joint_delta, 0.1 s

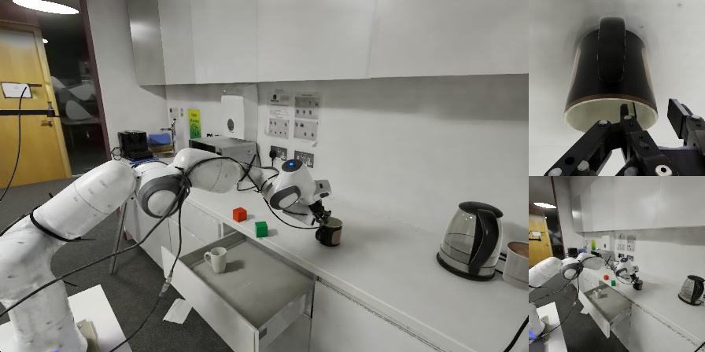R joints -20 55 6 -61 11 150 -23, 884 -230 86, 60 0 -80, 3 100 2, 37. Camera 48 -762 578, 66 69 -30, 73 -69 1

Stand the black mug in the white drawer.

R508508493498498531510499
